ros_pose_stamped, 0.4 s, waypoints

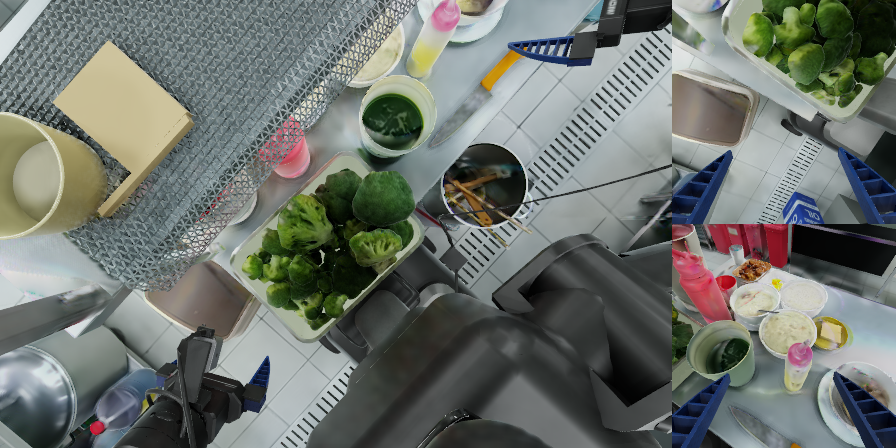R 240 -511 297, 72 40 -57, 49 -87 1, 102. L 208 175 196, -2 -28 -96, -83 -53 17, 102. Camera 247 -113 760, -2 1 -100, -74 -67 1
right_pose: {position: {x: 0.2395, y: -0.5107, z: 0.2968}, orientation: {x: -0.857, y: -0.230, z: -0.448, w: 0.112}}
right_gripper: {position: 0.1022}
left_pose: {position: {x: 0.2081, y: 0.1750, z: 0.1957}, orientation: {x: 0.873, y: -0.466, z: 0.059, w: 0.131}}
left_gripper: {position: 0.1022}

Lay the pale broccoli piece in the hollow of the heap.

left_pose: {position: {x: 0.1682, y: 0.0574, z: 0.2066}, orientation: {x: 0.737, y: -0.659, z: 0.006, w: 0.148}}
left_gripper: {position: 0.0843}
